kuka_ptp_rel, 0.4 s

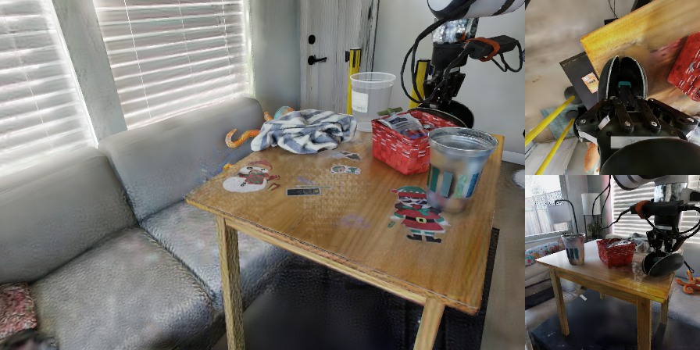R joints -18 5 -7 -116 1 122 -19, 515 -240 56, -1 -1 -100, 9 100 -1, 27. Camera 145 595 334, 71 -52 -47, -61 -79 -6

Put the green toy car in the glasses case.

PTP_REL {A1 0.03, A2 0.06, A3 0.00, A4 0.02, A5 0.02, A6 0.06, A7 0.02}
GRIP(0.2)
